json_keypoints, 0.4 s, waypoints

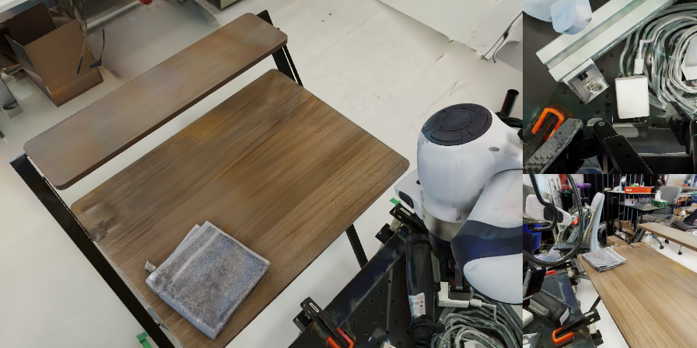R 210 -46 132, -31 -15 -94, -57 82 6, 54. Camera 228 366 810, 42 -38 -82, -67 -74 0
{"arm": {"points": [247.0, -28.1, 244.5, 231.5, -76.1, 129.5, 189.0, -15.7, 133.9]}}

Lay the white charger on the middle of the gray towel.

{"arm": {"points": [229.5, -32.1, 188.4, 212.5, -83.8, 75.3, 170.3, -23.4, 78.0]}}
